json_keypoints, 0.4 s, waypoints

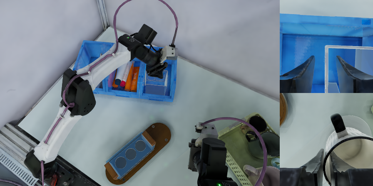R 325 -141 79, 52 25 -81, 43 -90 0, 8. L 580 127 86, 32 -68 -66, -89 -45 2, 36. Camera 149 -28 770, 38 24 -89, 52 -86 -2
{"right": {"points": [261.6, -171.7, 176.2, 318.5, -128.7, 78.7, 330.7, -154.0, 78.7]}, "left": {"points": [541.2, 208.3, 165.3, 555.2, 114.4, 86.8, 604.9, 139.6, 85.4]}}

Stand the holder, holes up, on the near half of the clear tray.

{"right": {"points": [260.3, -171.9, 172.4, 316.5, -133.3, 73.1, 325.2, -151.3, 73.0]}, "left": {"points": [540.5, 208.7, 171.8, 555.5, 114.8, 93.7, 604.6, 139.3, 92.9]}}
